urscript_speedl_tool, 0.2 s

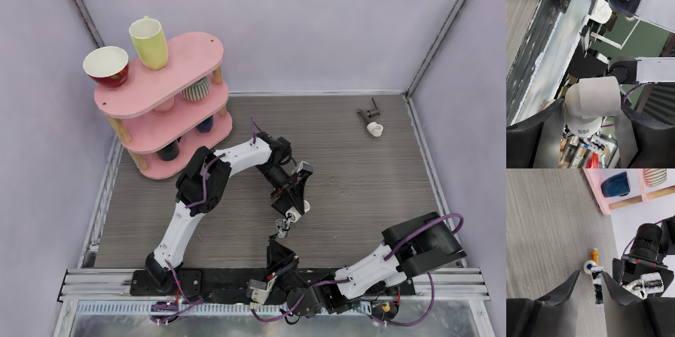R 29 861 265, -66 16 73, 19 -91 37, 22. L 107 847 363, 66 29 -70, 42 -91 2, 49. Camera 991, -2 86 52, 100 2 0

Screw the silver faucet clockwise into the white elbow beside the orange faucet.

speedl(in_tool([0.000, -0.004, 0.001, 0.00, 0.03, 0.01]), a=5) # right
rq_move(173) # right
speedl(in_tool([0.000, -0.002, 0.002, 0.00, 0.02, 0.00]), a=5) # left
rq_move(242) # left
